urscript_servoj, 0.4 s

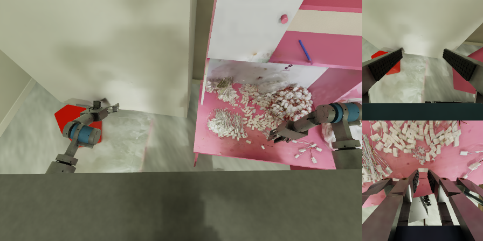R joints 105 -62 -93 -89 26 95 24, 364 -447 66, 14 -4 -99, -37 -93 -1, 23. L joints -80 -91 103 -100 17 45 -20, 566 396 104, 73 1 -69, 2 -100 0, 92. Torso joints 137. Base. Camera 59 1 886, 46 1 -89, -1 -100 -2
servoj([1.8395, -1.0887, -1.6294, -1.5503, 0.4454, 1.6560, 0.4113]) # right
rq_move(193) # right
servoj([-1.3921, -1.5847, 1.8014, -1.7476, 0.3042, 0.7916, -0.3432]) # left
rq_move(3) # left
set_torso([0.137])
set_base([0.000, 0.000, 0.0000])

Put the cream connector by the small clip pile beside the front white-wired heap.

servoj([1.8520, -1.0897, -1.6859, -1.5669, 0.4611, 1.6574, 0.3137]) # right
rq_move(199) # right
rq_move(4) # left
set_base([0.000, 0.000, 0.0001])
